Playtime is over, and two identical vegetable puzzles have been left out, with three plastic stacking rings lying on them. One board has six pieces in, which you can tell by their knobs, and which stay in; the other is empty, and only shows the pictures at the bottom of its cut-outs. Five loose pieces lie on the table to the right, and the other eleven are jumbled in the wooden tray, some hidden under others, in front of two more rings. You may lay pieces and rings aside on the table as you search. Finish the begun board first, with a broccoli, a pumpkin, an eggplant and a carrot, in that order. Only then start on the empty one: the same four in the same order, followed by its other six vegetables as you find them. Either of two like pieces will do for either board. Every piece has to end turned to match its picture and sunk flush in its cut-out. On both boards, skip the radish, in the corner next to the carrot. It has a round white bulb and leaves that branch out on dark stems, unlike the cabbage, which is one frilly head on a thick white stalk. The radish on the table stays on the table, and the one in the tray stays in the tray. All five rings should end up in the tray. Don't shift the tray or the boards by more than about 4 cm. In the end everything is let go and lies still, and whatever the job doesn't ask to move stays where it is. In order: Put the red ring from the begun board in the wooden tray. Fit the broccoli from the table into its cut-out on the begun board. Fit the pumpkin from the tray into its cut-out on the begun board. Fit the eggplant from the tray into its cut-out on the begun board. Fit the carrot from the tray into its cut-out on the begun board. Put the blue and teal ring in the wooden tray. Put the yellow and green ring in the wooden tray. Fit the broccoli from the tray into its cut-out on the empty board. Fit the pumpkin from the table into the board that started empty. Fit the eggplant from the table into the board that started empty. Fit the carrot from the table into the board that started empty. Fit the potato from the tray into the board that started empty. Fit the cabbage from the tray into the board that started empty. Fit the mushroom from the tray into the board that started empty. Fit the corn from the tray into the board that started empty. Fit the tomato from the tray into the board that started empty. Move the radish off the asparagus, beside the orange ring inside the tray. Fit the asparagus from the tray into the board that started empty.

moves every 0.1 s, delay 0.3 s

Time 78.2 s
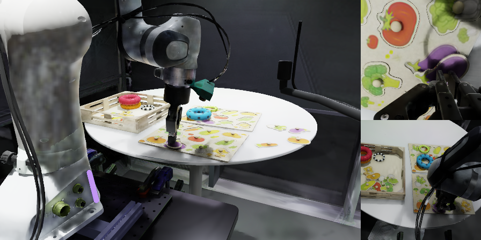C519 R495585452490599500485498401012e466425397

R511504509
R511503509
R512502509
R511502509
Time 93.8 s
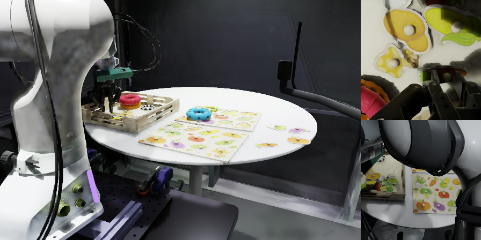C519 R427587527501600502417502444027e442448435

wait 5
R499499499500499500474
R500499499500500500474
R500499499500500500478
R500499499500500500487
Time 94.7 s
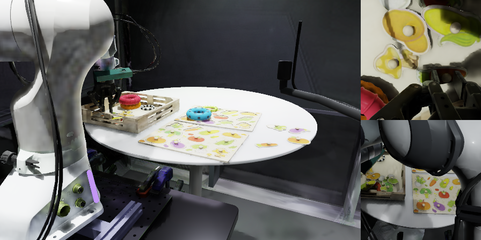C519 R427587527501600502418502443023e442448435

R500499500500500500488
R500499499500500500488
R500499499500500500488
hold
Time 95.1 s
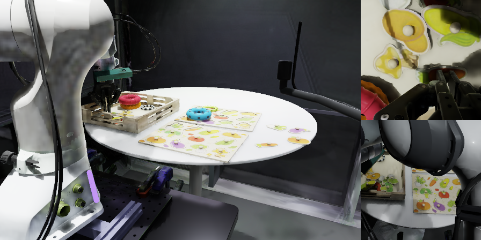C519 R427587527501600502418502443012e442447434

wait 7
R500488500
R500477500
R508459496500502500490
R516445491500504501490
R528453483500505501490
R535467475500505502490
R539482469499505502490
R527494473499503503490
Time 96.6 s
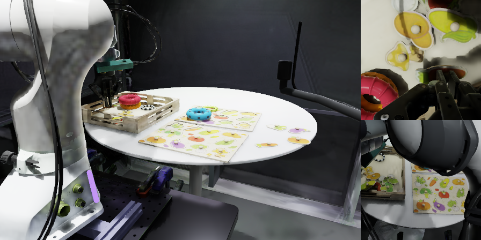C519 R430577528502600502417503445012e443443431

R527499474499503503490
R528500476500503503490
R533499475501503503490
R527498481502502502490
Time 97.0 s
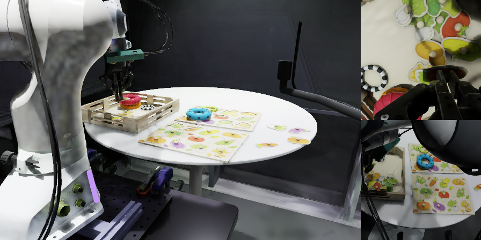C519 R442570522503600501414503449012e447437424

R530498481503503502490
R532498480503503502490
R536498478503503502490
R529498482503502502490
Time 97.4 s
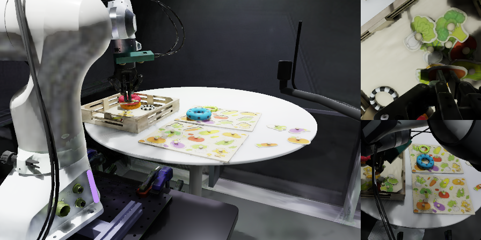C519 R453571515503600499412502452012e450434420

R531497482503503502490
R532497482503503502490
R537497480503503502490
R529497484503503502490
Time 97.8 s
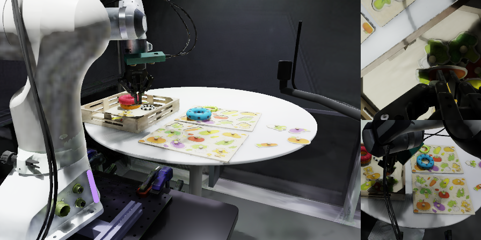C519 R462571510502600499411502455012e453433417

R531498483503503502490
R532498483503503502490
R537498481503503502490
R530498485503503502490
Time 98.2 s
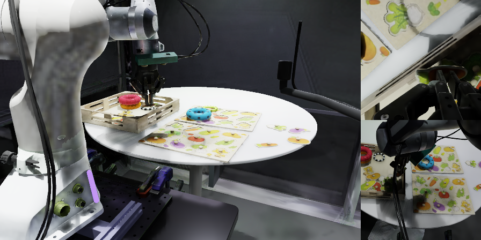C519 R473571505502600498409501458012e456431415

R531497484504503502490
R532497484504503501490
R537497482504503501490
R529497486503503501490
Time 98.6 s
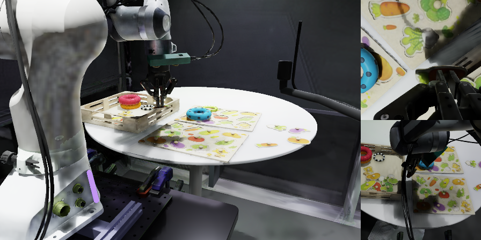C519 R483571499501600498408500462012e458430412

R531499485503503501490
R533501484503503501490
R537502482504503501490
R530502486504502501490
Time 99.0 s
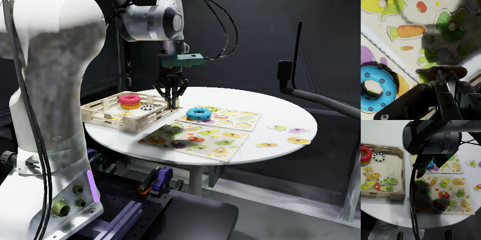C519 R494570494501600498406500465012e461430410

R526513489504503501490
R519521493503503501490
R516528495503503501490
R515529498503503501490
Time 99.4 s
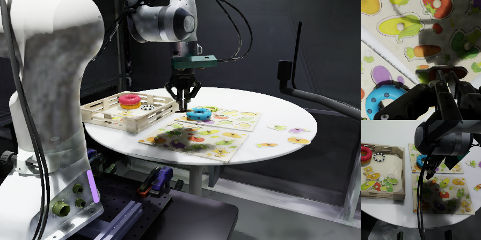C519 R504571488501600498405500468012e464430409

R512529501503502501490
R509526504503502500490
R506522506503501500490
R505519508503501500490
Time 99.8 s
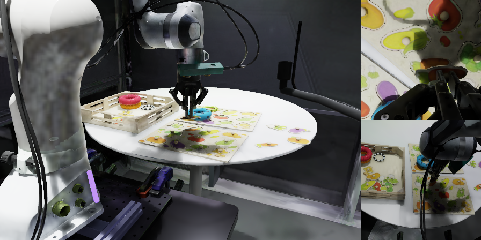C519 R508577485500600498404499471012e467431410

R505516508503502500490
R506513508503502500490
R506512509503502500490
R507511509503501499490
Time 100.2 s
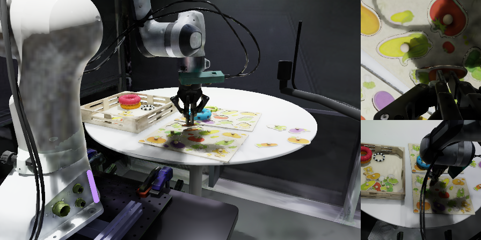C519 R508582484500600498404499472012e469434413

R507510509503501499490
R507510509503501499490
R507509509503501499490
R507508508503501499490
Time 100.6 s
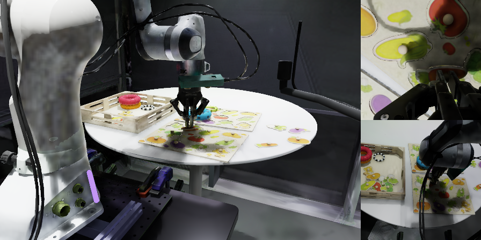C519 R508584484499600498404499472012e469435414

R507507508
R507506508
R507505508
R507505508
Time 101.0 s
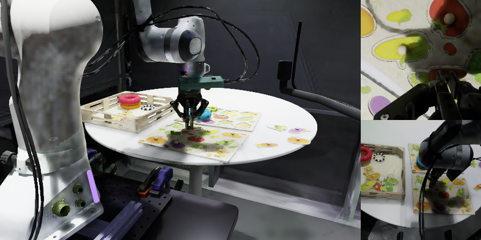C519 R508585484500600498404499472012e470435415

R506505507
R503504505
R501504504
R499504502
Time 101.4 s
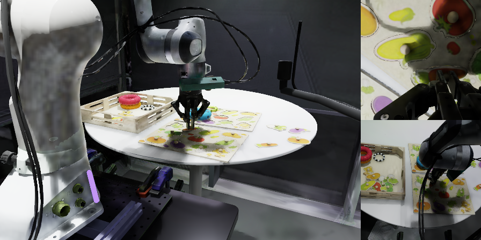C519 R509586485500600500404500473012e470436415

R499503501
R499503500
R499503500
R499503500
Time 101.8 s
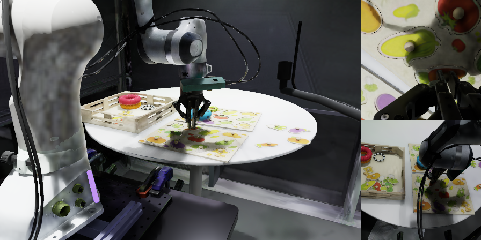C519 R510586486500600501404501473012e470436416

R499501500500501501490
R499500501500503501490
hold
R499500501
R499499501
R499498501
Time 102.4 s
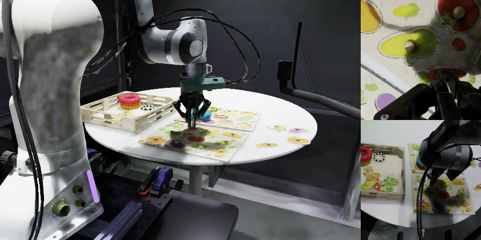C519 R510586487500600501403500474012e470437417

R499498501
R499499501
R500499502
R500499502
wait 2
R499500500
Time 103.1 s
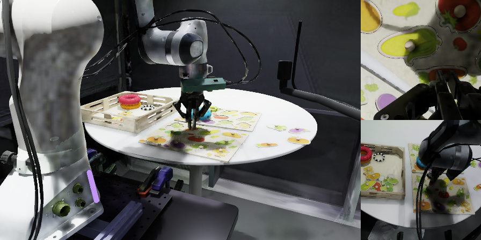C519 R510587487500600501403500475012e470437417

R498500499
R498501498
R497502498
R497502498
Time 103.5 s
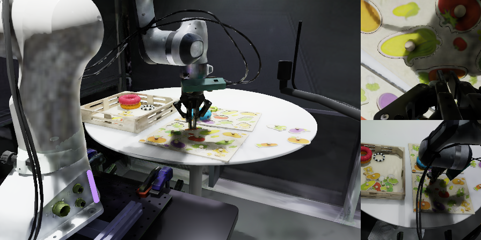C519 R511587488500600501403500475012e470437417

R497502497
R497501497
R497501497
R497501497
R497501497
R498501497
R497501497
R498501497
R498501498
R498501498
R498501498
R499501499499499500515
R500500500499499500515
R500500500499499500514
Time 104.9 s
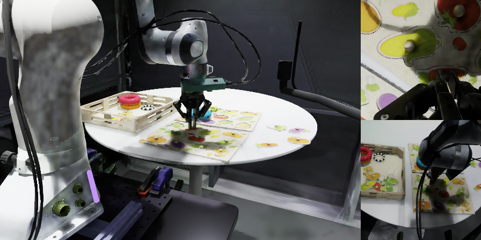C519 R511587488500600501403500476012e470437417

R503498502500500499505
R505497503
R505497502
R505497502
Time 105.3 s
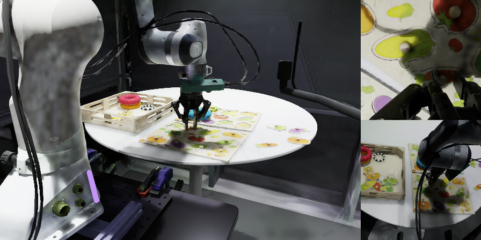C519 R509588487499600500403499475027e470437417

R505497503
R505497502
R505497502
R505498502
R504498501
R503499500
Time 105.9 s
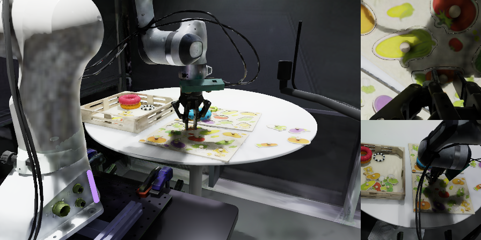C519 R509587487499600500403499476026e470437417

R502499500
hold
hold
hold
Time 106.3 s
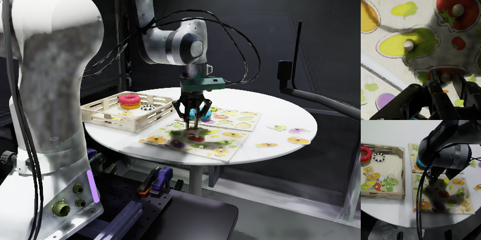C519 R510587488500600500403500476026e470437417

hold
R499490500
R500479500
R500473513500501500500
R499468524500502501500
R498472528
R497479536499503501500
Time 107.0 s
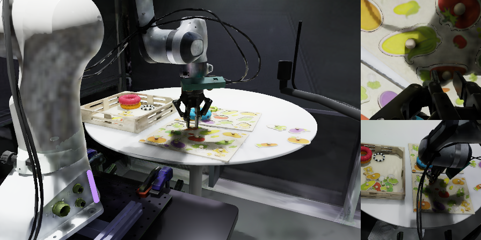C519 R511585489500600501403501476026e470437417

R496486540499503501500
R497491545499504501500
R498497536
R500501534499503501522
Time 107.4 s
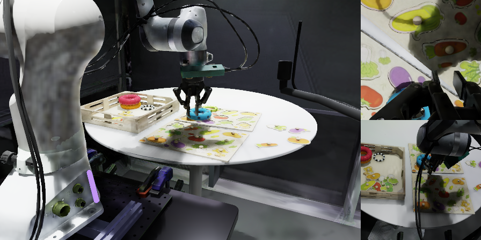C519 R511577497501600501403501478026e468436417

R501503531499502501522
R502502530499502501519
R501502527499502501510
R501502524
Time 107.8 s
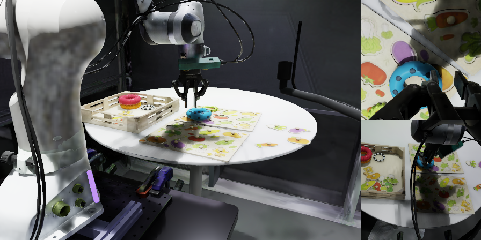C519 R509574508501600501402501481034e467438420

R500502519
R500505515499501501500
R500507513499502501500
R500509511
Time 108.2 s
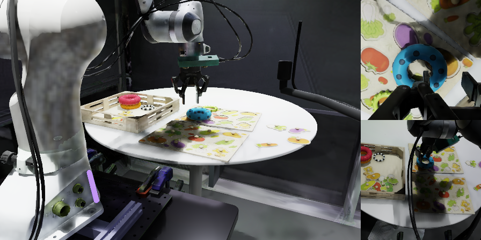C519 R509573515501600501402501482049e467442424

R500509511
R500509510
R500508508499501502500
R500506505
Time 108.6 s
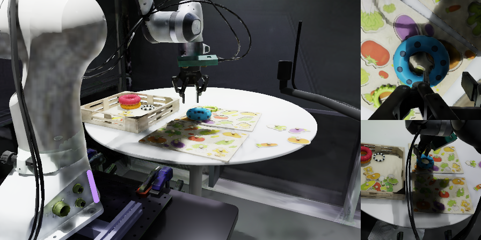C519 R509573519501600501401501484049e467444426

R500505503
R500504502
R499503501
R499503501
